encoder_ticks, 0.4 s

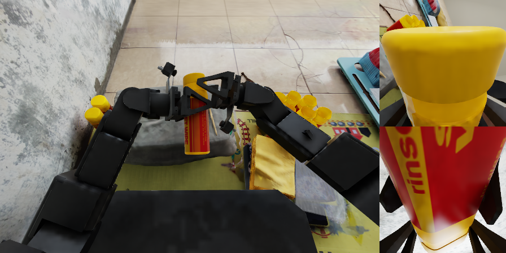R joints -27 26 47 -82 61 -28 -43, 524 -3 444, 10 98 20, -39 -14 91, 64. L joints 12 -12 -21 105 81 6 -67, 479 -11 419, 12 -96 -26, -39 -29 88, 64. Torso joints 320. Base. Camera 219 23 775, 49 0 -87, -1 -100 0
1744,2341,2581,1110,2742,1730,1556,64,2189,1909,1805,3238,2975,2116,1284,64,320,0,0,2048

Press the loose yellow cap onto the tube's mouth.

1706,2330,2597,1139,2724,1733,1499,59,2190,1909,1801,3237,2973,2114,1284,58,320,0,0,2048
